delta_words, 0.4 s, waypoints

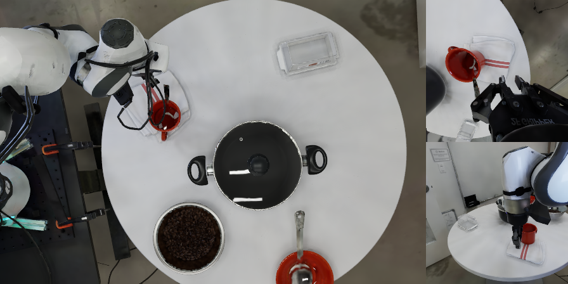R -177 1292 283, 4 100 -4, -62 6 78, 31. Camera 1386, 1 100 7, 100 -1 0

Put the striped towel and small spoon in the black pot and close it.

R right 6 up 49 near 55 tipaway 1 ccw 11 tipleft 2 open 1
